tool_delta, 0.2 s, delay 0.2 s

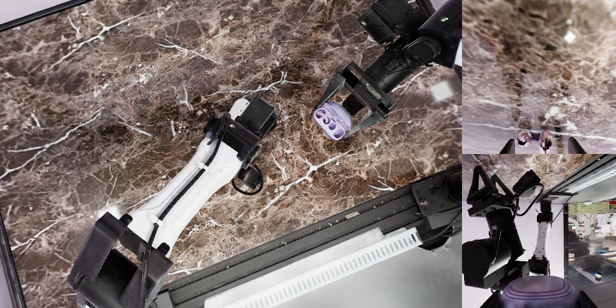R 178 574 163, -71 34 -62, 65 -3 -76, 65. L -40 744 132, -26 96 13, -54 -3 -84, 45. Camera 766, 0 98 18, 100 0 0

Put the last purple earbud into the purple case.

R500500500500500500496 L504495506502500499499
